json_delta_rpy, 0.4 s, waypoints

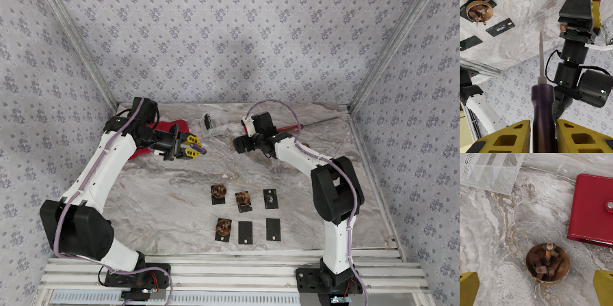R 491 -48 89, 59 35 -73, 49 -87 -2, 83. L 325 119 259, 12 -84 -53, 93 -9 36, 17. Camera -82 12 868, 54 1 -84, 3 -100 1

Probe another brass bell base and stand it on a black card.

{"right": {"position": {"x": 1.8, "y": -10.4, "z": -5.4}, "rotation": {"roll": -1.3, "pitch": 2.4, "yaw": -0.8}, "grip": 0.91}, "left": {"position": {"x": -0.1, "y": 0.0, "z": 0.1}, "grip": 0.00}}
